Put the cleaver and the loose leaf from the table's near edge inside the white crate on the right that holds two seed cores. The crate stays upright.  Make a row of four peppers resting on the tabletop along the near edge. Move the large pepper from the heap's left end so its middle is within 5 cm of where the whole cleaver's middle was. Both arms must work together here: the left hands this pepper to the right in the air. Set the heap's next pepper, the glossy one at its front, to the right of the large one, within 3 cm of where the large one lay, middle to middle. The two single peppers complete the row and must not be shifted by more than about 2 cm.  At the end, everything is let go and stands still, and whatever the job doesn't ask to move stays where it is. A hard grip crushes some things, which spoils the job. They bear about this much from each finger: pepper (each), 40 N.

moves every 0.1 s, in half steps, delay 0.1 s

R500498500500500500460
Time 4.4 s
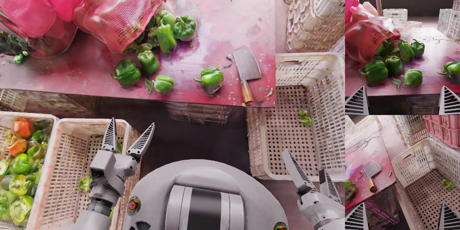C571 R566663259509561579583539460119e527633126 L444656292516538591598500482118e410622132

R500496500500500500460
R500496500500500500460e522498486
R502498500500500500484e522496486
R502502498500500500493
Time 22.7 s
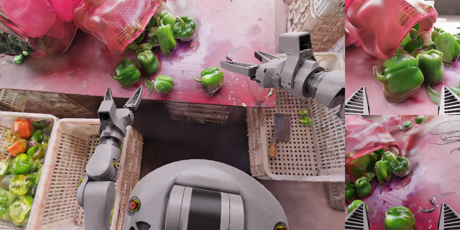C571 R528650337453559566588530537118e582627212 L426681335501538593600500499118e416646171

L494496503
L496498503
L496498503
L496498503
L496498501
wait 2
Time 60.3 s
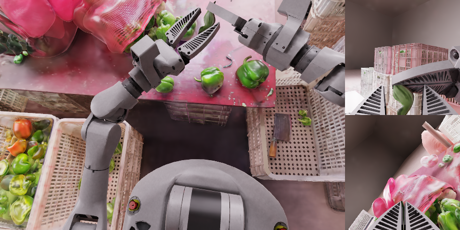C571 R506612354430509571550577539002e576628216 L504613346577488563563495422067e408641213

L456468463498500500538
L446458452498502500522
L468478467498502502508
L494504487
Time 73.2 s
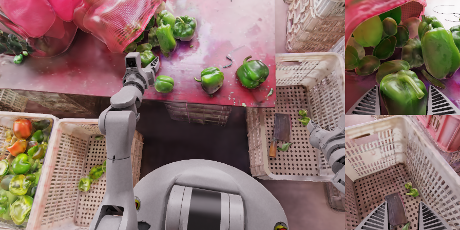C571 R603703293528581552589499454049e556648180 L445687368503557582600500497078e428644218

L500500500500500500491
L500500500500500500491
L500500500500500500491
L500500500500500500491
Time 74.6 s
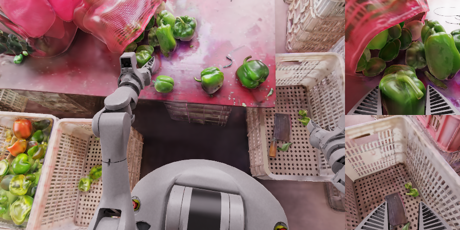C571 R603703293527581552589499454049e556648180 L441683365503557582600500497072e426644216

L437500463
L459500474
L468510479
L473514480
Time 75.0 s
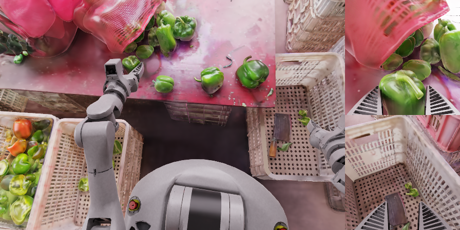C571 R603703293527581552589499454049e556648180 L431682359502557582600500497072e420645210

L471514482
L480508489
L485506492
L489504494
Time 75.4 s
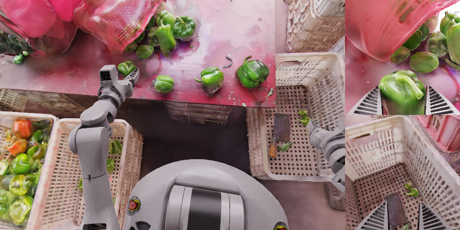C571 R603703293527581552589499454049e556648180 L426685356502558581600500497072e417646206

L491502493
L491500495
L491500497
L491500497
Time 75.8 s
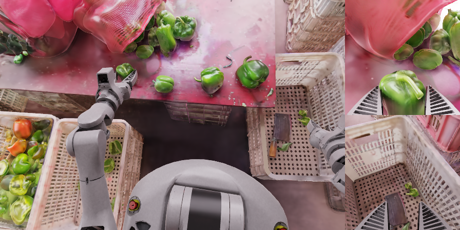C571 R603703293527581552589499454049e556648180 L423686354502558581600500497072e415646204

L491502497
L496500499
hold
hold
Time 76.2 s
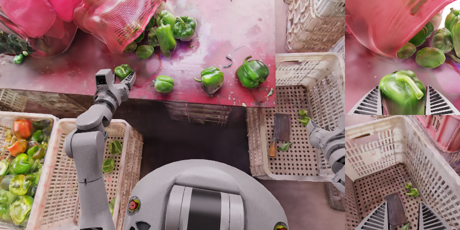C571 R603703293527581552589499454049e556648180 L422687354502558582600500497072e415646203

L502496502
L502496502
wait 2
L500500500500500500532
L500500500500500500532
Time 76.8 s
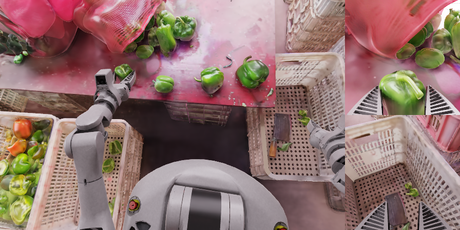C571 R603703293527581552589499454049e556648180 L422687354503557582600500497078e415646203

L500502498500500500520
hold
L500486486
L500470472
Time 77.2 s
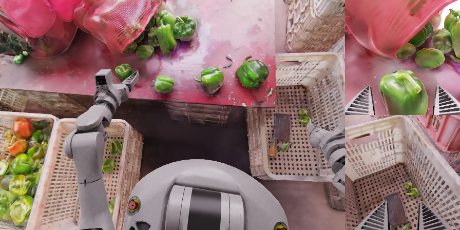C571 R603703293527581552589499454049e556648180 L422686353503557582600500497102e414646202

L500460447
L500452433
L500452425
L500454423
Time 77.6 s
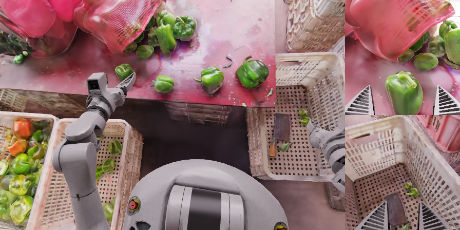C571 R603703293527581552589499454049e556648180 L421675344502556583600500497102e414647197

L500478451
L501498480
L503508493
L501506496
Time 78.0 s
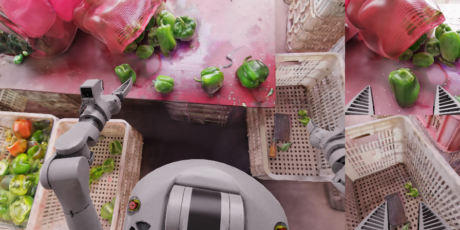C571 R603703293527581552589499454049e556648180 L421670337502557582600500497102e413647193

L501506496
L501506496
L502504498
hold
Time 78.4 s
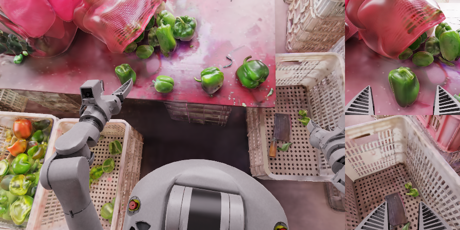C571 R603703293527581552589499454049e556648180 L421671336503557582600500497102e413647192

hold
hold
hold
hold
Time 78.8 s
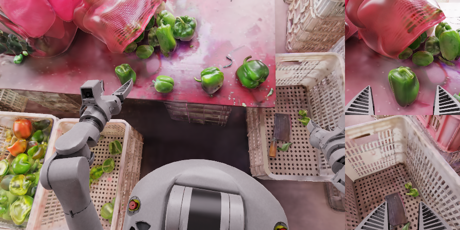C571 R603703293527581552589499454049e556648180 L421671336503557582600500497102e413647192

hold
hold
hold
hold
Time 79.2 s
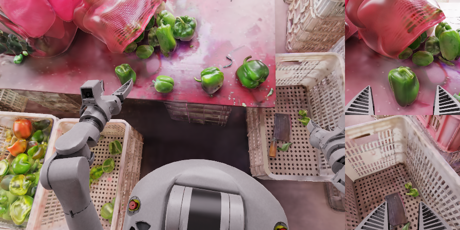C571 R603703293527581552589499454049e556648180 L421671336503557582600500497102e413647192

hold
hold
hold
hold
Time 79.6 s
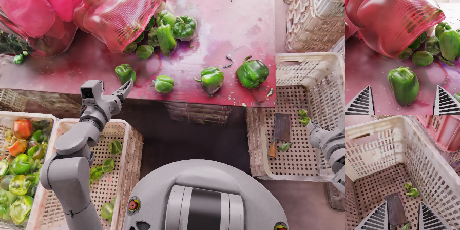C571 R603703293527581552589499454049e556648180 L421671336503557582600500497102e413647192

done
